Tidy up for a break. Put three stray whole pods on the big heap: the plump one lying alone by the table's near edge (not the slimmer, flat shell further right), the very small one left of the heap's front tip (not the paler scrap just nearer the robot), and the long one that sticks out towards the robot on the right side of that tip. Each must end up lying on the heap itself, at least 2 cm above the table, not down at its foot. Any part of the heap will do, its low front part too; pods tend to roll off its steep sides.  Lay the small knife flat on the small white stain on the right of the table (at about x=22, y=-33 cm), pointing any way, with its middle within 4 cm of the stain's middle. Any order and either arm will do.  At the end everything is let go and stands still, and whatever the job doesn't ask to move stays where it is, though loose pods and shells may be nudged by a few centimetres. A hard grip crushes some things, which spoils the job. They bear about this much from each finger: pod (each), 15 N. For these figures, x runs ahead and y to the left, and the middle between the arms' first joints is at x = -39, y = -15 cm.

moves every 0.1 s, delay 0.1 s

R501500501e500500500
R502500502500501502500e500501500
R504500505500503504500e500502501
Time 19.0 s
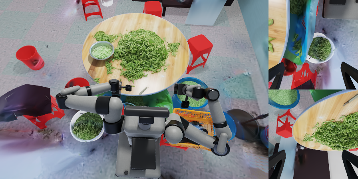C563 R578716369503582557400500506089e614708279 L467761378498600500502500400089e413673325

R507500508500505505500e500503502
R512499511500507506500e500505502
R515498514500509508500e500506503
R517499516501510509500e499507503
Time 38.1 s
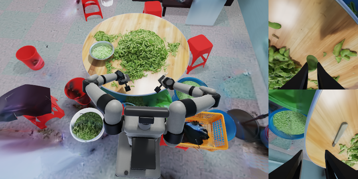C563 R567778413525591533430493571034e605685336 L473789421488596525409500457013e437685352

L500501496
L500501496
L500501497
L499501498
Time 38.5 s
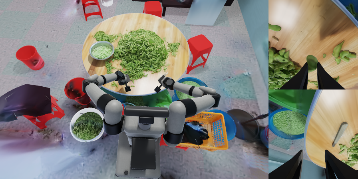C563 R567778413525591533430493571034e605685336 L473790420488596524410500457013e437685352

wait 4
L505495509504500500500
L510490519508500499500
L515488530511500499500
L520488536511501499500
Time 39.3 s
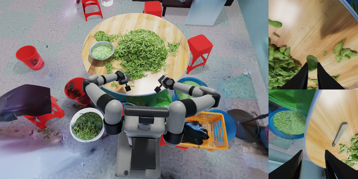C563 R567778413525591533430493571034e605685336 L474789423488595528410501456013e437686353

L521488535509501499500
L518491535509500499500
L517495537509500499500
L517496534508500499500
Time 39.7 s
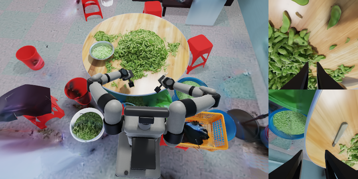C563 R567778413525591533430493571034e605685336 L480786433489592537410506457012e442688356

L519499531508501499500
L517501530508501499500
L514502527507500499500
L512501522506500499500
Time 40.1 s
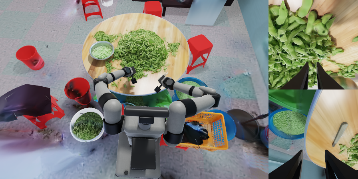C563 R567778413525591533430493571034e605685336 L486786445490588546410511458012e450693360

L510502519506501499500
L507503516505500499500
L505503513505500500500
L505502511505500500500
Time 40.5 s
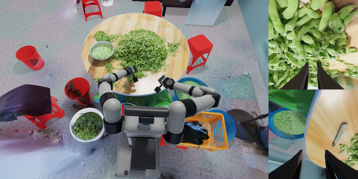C563 R567778413525591533430493571034e605685336 L489788451490586551410514459012e456697361

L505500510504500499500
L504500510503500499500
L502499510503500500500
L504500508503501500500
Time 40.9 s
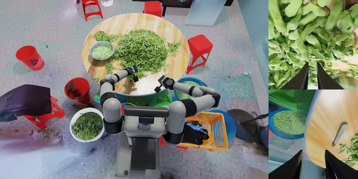C563 R567778413525591533430493571034e605685336 L489790454490584554410516459012e459699362

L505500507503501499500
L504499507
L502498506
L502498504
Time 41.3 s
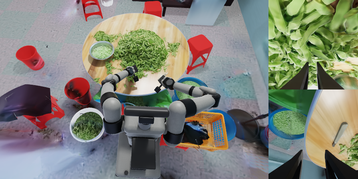C563 R567778413525591533430493571034e605685336 L490790455491583555410517459012e460700362

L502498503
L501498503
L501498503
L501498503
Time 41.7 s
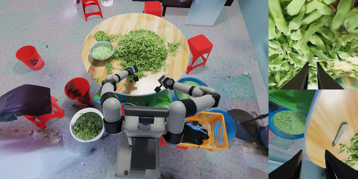C563 R567778413525591533430493571034e605685336 L490790455491583555410517459012e461700362

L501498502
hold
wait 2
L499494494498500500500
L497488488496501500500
